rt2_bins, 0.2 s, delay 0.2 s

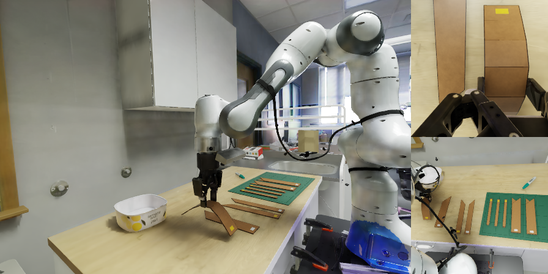R 437 276 100, 2 1 -100, -3 100 1, 51. Camera 49 797 362, 60 -80 -7, -80 -60 -4

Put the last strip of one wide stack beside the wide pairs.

0 128 128 128 128 128 128 221
